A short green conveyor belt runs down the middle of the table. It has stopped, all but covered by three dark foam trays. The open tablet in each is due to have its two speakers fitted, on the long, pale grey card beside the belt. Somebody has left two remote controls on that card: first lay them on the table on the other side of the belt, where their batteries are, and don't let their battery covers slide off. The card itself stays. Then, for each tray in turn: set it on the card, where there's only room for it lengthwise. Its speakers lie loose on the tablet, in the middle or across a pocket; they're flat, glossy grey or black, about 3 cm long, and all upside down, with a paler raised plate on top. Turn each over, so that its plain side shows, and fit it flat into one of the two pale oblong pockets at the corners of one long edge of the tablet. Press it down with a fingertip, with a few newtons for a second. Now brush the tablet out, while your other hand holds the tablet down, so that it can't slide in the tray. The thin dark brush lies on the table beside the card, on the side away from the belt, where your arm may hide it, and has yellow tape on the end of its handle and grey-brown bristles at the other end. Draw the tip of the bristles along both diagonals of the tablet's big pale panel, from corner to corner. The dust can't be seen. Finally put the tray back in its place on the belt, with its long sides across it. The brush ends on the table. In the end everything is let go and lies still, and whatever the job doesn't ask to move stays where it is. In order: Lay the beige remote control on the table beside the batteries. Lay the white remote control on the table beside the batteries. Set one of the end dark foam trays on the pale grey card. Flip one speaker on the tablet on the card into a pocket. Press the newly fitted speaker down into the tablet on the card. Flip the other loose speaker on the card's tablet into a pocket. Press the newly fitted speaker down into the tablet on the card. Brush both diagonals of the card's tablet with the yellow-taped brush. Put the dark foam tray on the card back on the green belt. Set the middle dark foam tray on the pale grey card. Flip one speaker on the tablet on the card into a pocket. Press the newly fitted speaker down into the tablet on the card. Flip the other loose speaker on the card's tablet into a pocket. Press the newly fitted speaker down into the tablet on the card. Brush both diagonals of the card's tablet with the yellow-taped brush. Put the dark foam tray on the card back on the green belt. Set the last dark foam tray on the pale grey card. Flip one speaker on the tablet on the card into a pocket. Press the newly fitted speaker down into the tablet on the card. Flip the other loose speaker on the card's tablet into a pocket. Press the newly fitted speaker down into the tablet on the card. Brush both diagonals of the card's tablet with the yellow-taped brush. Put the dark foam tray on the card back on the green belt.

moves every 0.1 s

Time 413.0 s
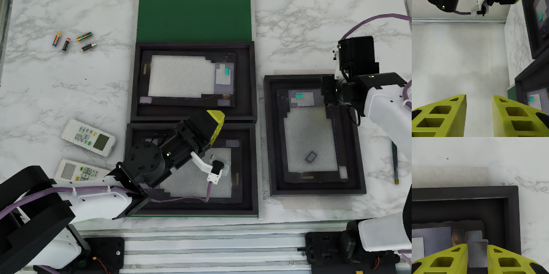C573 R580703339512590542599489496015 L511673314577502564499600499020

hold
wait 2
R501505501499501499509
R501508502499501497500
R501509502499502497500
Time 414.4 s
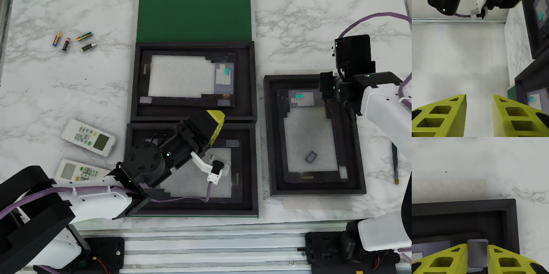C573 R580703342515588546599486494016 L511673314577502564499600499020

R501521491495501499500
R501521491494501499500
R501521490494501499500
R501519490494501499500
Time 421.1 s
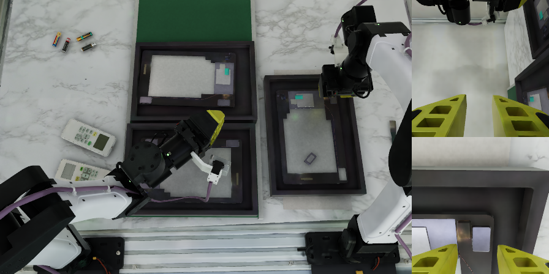C573 R579706337499600503600501502032 L511673314577502564499600499020

R505501502
R504501501
R502501501
hold
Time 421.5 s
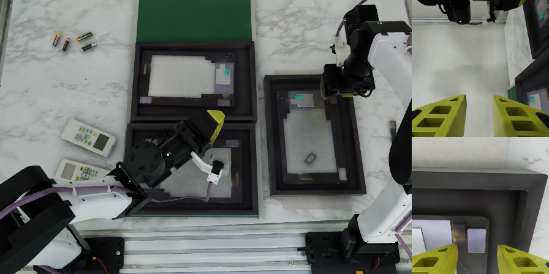C573 R580706337499600502600501503032 L511673314577502564499600499020

hold
hold
hold
R501500500501501500467
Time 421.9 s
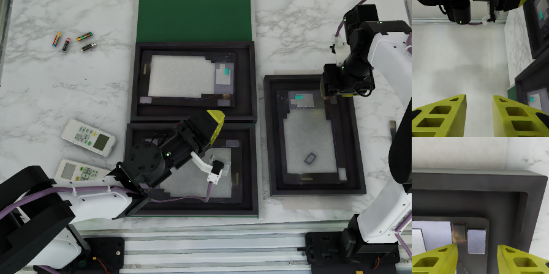C573 R580706337499600502600501503032 L511673314577502564499600499020

R501500500501501500467
R500500500501501500487
hold
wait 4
R499503499
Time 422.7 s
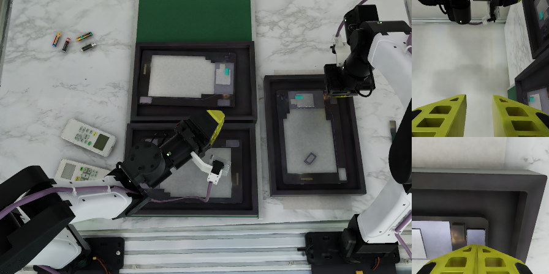C573 R580707337499600502600501503000 L511673314577502564499600499020

R499505499
R499506499
R499505501
R499506502
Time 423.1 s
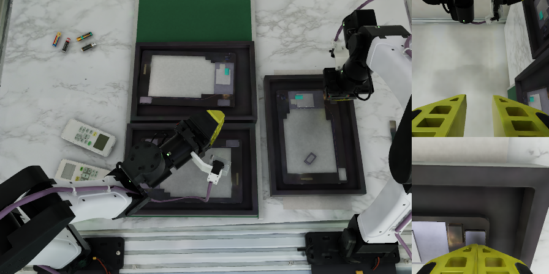C573 R580709336499600501600501503000 L511673314577502564499600499020

R499506503
R499505503
R499505502
R499504502
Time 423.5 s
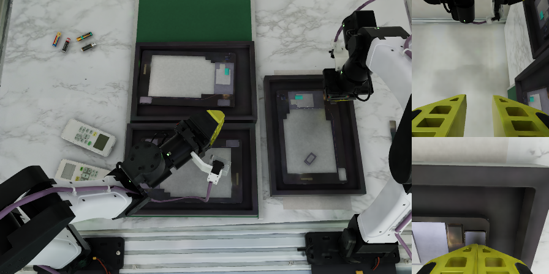C573 R580709336499600501600501503000 L511673314577502564499600499020

R499504502
R499504502
R499503502
R499503502
R499503502
R499503502
R499503502
R499503502
R499503502
R499503502
R499503502
R499503502
R499503502
R499503502
R499503502
R499503502
R499503502
R499503502
R499503502
R499503502
R499503502
R499500502
R499497502
R499489502
R499482502
R498468502
R498454501
R489455479500513500538
R481461455499526500538
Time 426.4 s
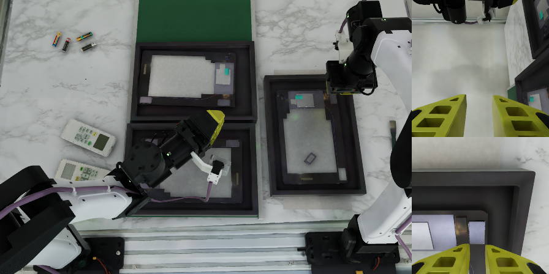C573 R579701336499600504600501497025 L511673314577502564499600499020

R474472433497536500524
R470483423495542501500
R471489424495546501500
R473490427496549500500
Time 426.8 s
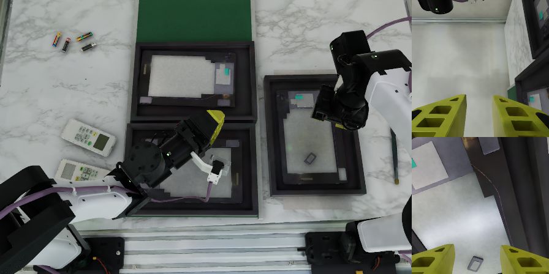C573 R569697314499600502593502462037 L511673314577502564499600499020

R478499440497543500500
R484508451497537500500
R493516469497526499500
R496519485498517500500
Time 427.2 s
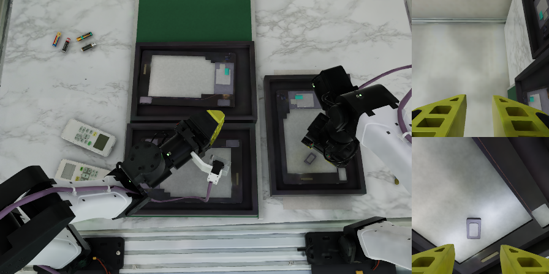C573 R565701298500600497576498435037 L511673314577502564499600499020

R497510499502509500500
R497503504503505501500
R497499504502502501500
R497498501
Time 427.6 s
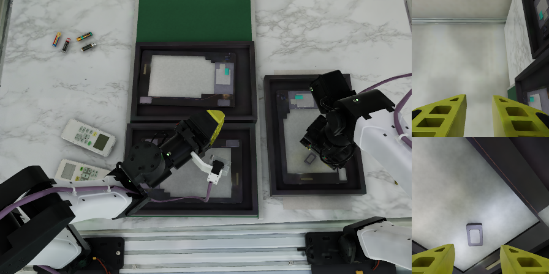C573 R564703299499600499573500431037 L511673314577502564499600499020

R498498500
R498498499
R498498499
R499498499
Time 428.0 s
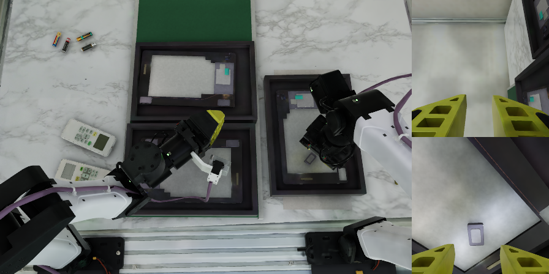C573 R564703299499600499572500431037 L511673314577502564499600499020

R499498499
R500498500
hold
hold
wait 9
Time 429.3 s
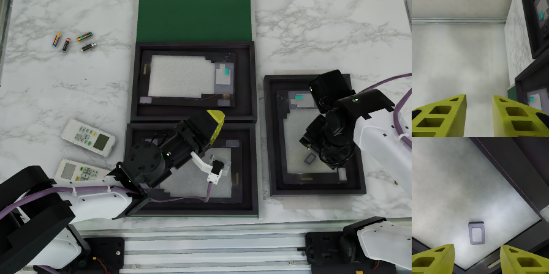C573 R564702299499600499572500431037 L511673314577502564499600499020

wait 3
R499506501501498500500
R498510502501496500500
R497514502501495500500
R498514502501495500500
R499516501500496499500
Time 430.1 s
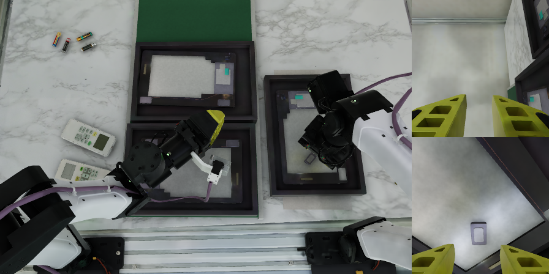C573 R563703299499600500574501432037 L511673314577502564499600499020

R500518500500497499500
R500520500499497499500
R500519500499497499500
R501519499499497499500
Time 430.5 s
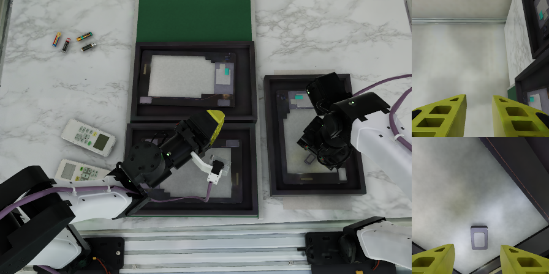C573 R563705299499600500574501433037 L511673314577502564499600499020

R501519498
R501518497
R501515499
R501513500
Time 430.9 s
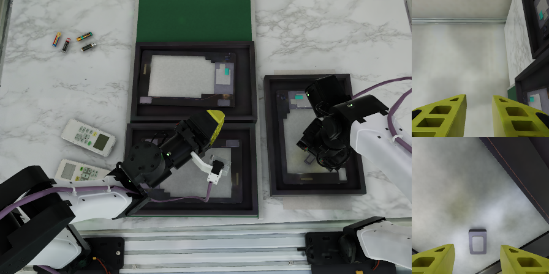C573 R563706299499600500574501433037 L511673314577502564499600499020

R501513499
R501513499
R501513499
R501510499
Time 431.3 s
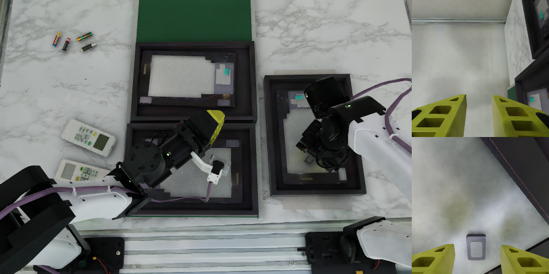C573 R563709298499600499575500434037 L511673314577502564499600499020

R500505500
R500502501
hold
hold
